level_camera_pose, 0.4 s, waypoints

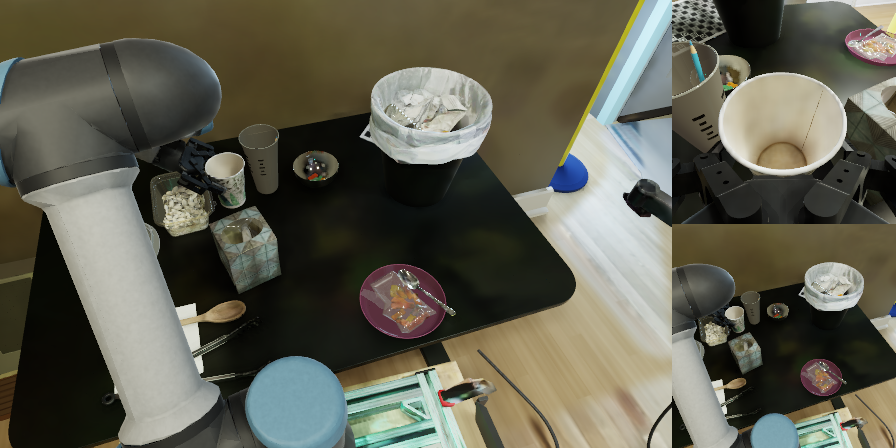R -262 717 775, 79 61 6, 8 0 -100, 80. Camera 866, 0 75 66, 100 0 0
R435679444579561506508500400080

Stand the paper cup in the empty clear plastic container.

R405668421578561513517499401080
